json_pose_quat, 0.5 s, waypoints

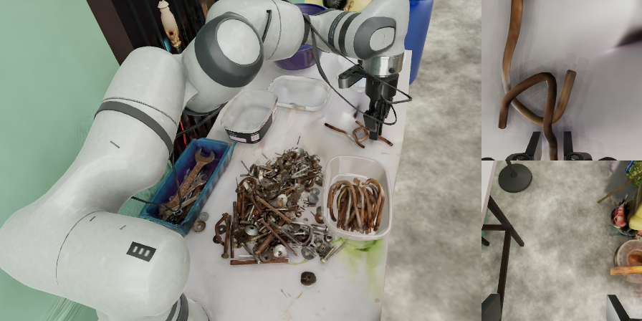R 349 -360 397, 48 -2 -88, 1 -100 3, 88. L 630 -14 18, -25 -3 -97, 92 -34 -22, 22. Camera -109 5 702, 60 34 -72, 33 -93 -16
{"right": {"position": [0.349, -0.360, 0.397], "rotation": [0.012, 0.968, 0.009, 0.250], "gripper": 0.088}, "left": {"position": [0.630, -0.014, 0.018], "rotation": [0.058, -0.810, -0.573, 0.112], "gripper": 0.022}}

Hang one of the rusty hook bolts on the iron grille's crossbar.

{"left": {"position": [0.630, -0.014, 0.017], "rotation": [0.058, -0.809, -0.573, 0.115], "gripper": 0.000}}
